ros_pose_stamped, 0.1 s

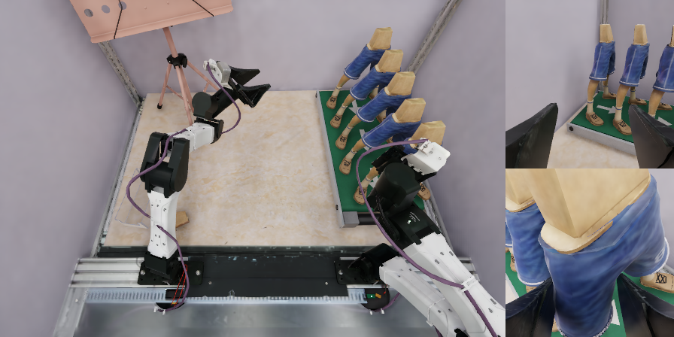R 249 -356 266, 77 -63 -5, -63 -75 -19, 59. L 523 17 303, 40 -80 45, -90 -44 1, 69. Camera -117 19 860, 50 3 -87, 0 -100 -4
right_pose: {position: {x: 0.2492, y: -0.3564, z: 0.2658}, orientation: {x: 0.657, y: -0.309, z: 0.667, w: 0.168}}
right_gripper: {position: 0.0587}
left_pose: {position: {x: 0.5234, y: 0.0169, z: 0.3034}, orientation: {x: 0.446, y: -0.275, z: 0.722, w: 0.451}}
left_gripper: {position: 0.0688}

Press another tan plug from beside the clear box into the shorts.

right_pose: {position: {x: 0.2544, y: -0.3536, z: 0.2891}, orientation: {x: 0.616, y: -0.351, z: 0.694, w: 0.123}}
right_gripper: {position: 0.0181}
left_pose: {position: {x: 0.5252, y: 0.0179, z: 0.3024}, orientation: {x: 0.446, y: -0.276, z: 0.723, w: 0.450}}
